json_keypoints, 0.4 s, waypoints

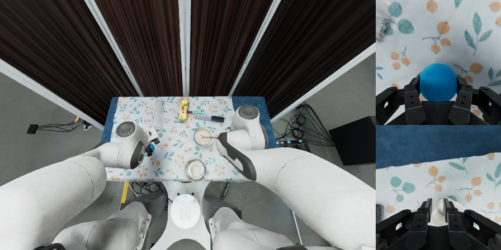R 434 -283 127, 0 -15 -99, -100 4 0, 19. L 362 207 86, 1 0 -100, -83 -55 -1, 50. Camera 192 -28 881, 38 2 -92, 6 -100 0
{"right": {"points": [434.3, -264.7, 245.1, 453.4, -284.0, 126.6, 414.0, -282.4, 126.5]}, "left": {"points": [360.6, 207.1, 205.8, 333.1, 187.5, 85.5, 391.3, 225.9, 86.1]}}

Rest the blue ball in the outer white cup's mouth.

{"right": {"points": [400.9, -404.4, 257.2, 420.1, -423.9, 138.7, 381.2, -422.4, 138.6]}, "left": {"points": [375.3, 62.5, 225.2, 366.5, 49.3, 105.3, 391.2, 65.9, 105.4]}}
